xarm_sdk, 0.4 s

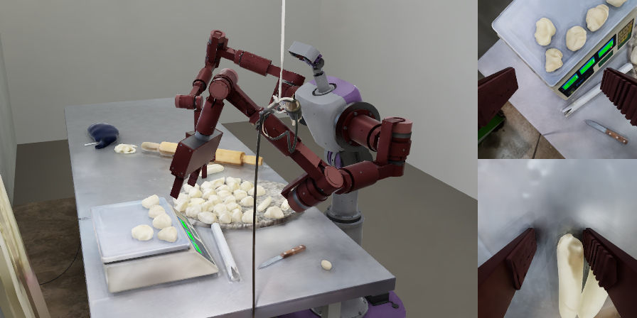R 420 -302 16, 1 1 -100, 25 -97 -1, 42. L 664 390 267, 26 -26 -93, -71 -71 0, 80. Camera 978 1677 827, -32 -88 -34, -94 34 0
right.set_servo_cartesian([420.2, -301.8, 16.1, -179.6, -0.5, 14.3])
right.set_gripper_position(390)
left.set_servo_cartesian([663.6, 389.8, 266.7, -180.0, -21.9, -44.9])
left.set_gripper_position(735)

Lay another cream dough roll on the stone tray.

right.set_servo_cartesian([398.9, -305.3, 16.4, -179.5, -0.5, 16.0])
left.set_servo_cartesian([666.1, 389.0, 267.7, -180.1, -21.9, -44.5])
left.set_gripper_position(738)
